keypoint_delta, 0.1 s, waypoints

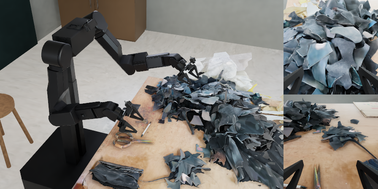R -18 1095 1329, 88 38 -29, -32 1 -95, 99. L 314 1081 1736, 66 56 -50, -57 -7 -82, 99. Camera 1257, 0 56 83, 100 0 0

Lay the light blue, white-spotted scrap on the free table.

L563499501476512498485519491
